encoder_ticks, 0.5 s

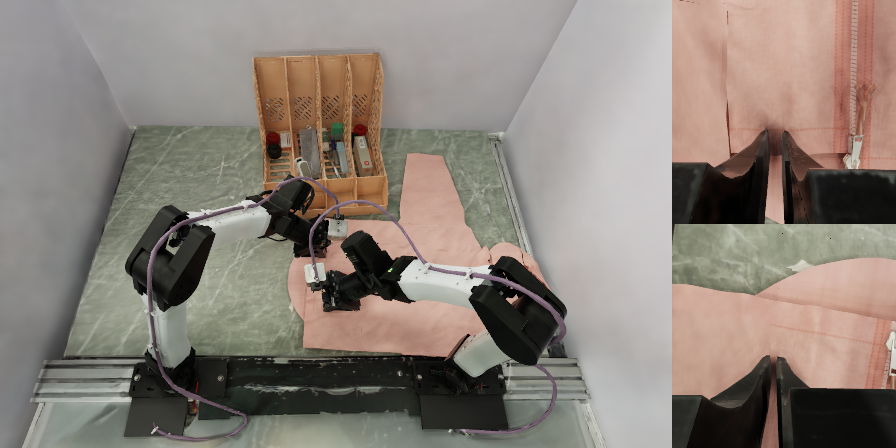R joints 47 87 37 -3 -37 -37, 155 -12 39, -11 76 -64, 99 12 -2, 5. L joints -35 111 68 -20 38 50, 295 -5 40, -5 -73 -69, -100 7 -1, 7. Camera -169 -1 947, 52 -3 -86, -1 -100 3
2586,3039,2465,2014,1631,1622,5,1646,3310,2827,1817,2476,2618,7

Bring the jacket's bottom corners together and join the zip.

2585,3035,2458,2014,1643,1625,0,1640,3315,2832,1828,2462,2595,0
